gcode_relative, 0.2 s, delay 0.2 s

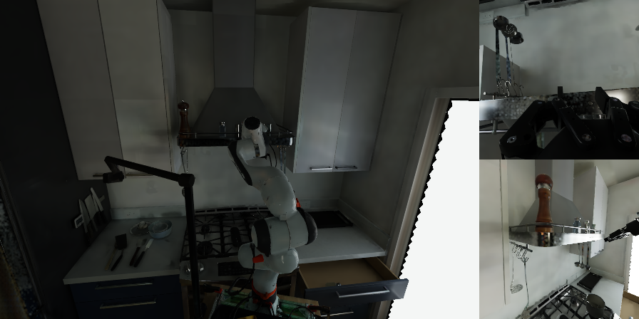R 374 157 764, 83 18 -52, -16 98 8, 51. Camera -803 -41 1051, 94 20 -29, 21 -98 1

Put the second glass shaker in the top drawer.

G91 G1 X-9.4 Y16.6 Z24.9 A0.1 B-2.1 C3.9 S52.1
